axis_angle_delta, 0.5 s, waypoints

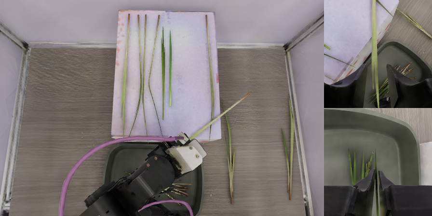R 198 83 86, 39 73 -56, 87 -9 49, 5. L 296 -50 279, 46 -61 -64, -80 -60 0, 32. Camera 298 -5 851, 21 -2 -98, -1 -100 2

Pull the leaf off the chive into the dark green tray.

right position: 0.0 0.0 0.0; gripper: 0.1
left position: 0.7 -0.6 -4.7; rotation: -0.69 0.71 -0.14 0.3; gripper: 3.2
